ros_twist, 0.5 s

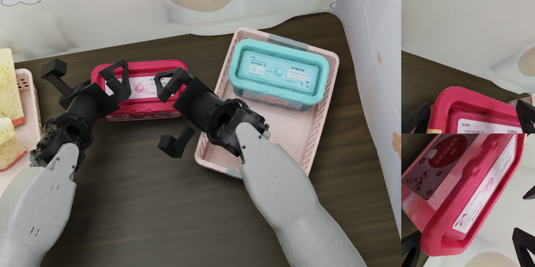R 571 37 117, 64 48 -60, 33 54 78, 89. L 619 161 111, 80 -39 -45, 2 -74 68, 90. Camera 153 44 1257, 28 -4 -96, -13 -99 0

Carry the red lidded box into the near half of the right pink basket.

right_twist: {linear: {x: -0.001, y: 0.005, z: 0.142}, angular: {x: -0.01, y: 0.02, z: 0.00}}
right_gripper: {position: 0.089}
left_twist: {linear: {x: -0.010, y: -0.007, z: 0.140}, angular: {x: 0.00, y: 0.01, z: -0.01}}
left_gripper: {position: 0.089}
